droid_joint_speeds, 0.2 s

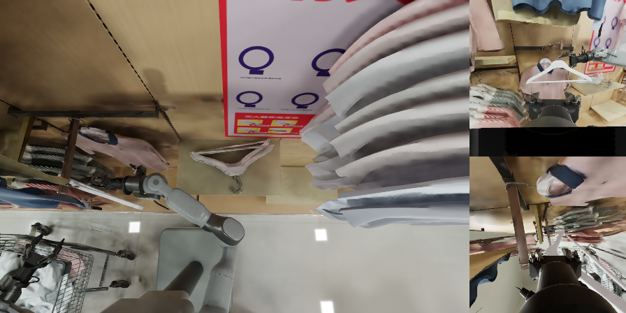R joints -1 78 -33 76 161 -26 24, 513 321 308, 6 99 -14, -14 -13 -98, 70. L joints 92 -69 -103 -117 -22 31 76, 296 466 248, 90 -33 -28, -35 -94 1, 89. Camera 374 -290 1250, 26 0 -97, 0 -100 0

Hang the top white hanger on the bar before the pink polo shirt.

[-0.21, -0.41, 0.28, 0.32, 0.01, -0.08, 0.11, 0.13, 0.00, 0.00, 0.00, 0.00, 0.00, 0.00, 0.00, 0.00]
